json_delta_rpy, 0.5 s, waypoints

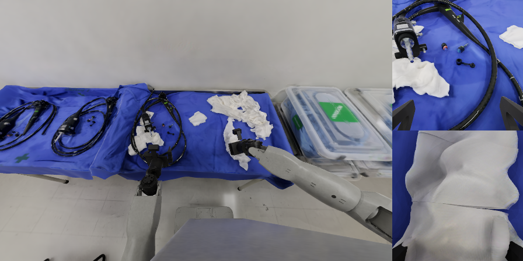R 490 -169 16, 47 14 -87, 27 -96 -1, 64. L 442 254 94, 93 1 -37, 1 -100 -1, 89. Camera 160 62 716, 54 0 -84, 0 -100 -1

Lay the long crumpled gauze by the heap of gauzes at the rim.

{"right": {"position": {"x": -0.6, "y": -17.8, "z": 76.5}, "rotation": {"roll": 0.0, "pitch": 0.1, "yaw": -0.1}, "grip": 0.26}, "left": {"position": {"x": -1.5, "y": -1.8, "z": -1.5}}}
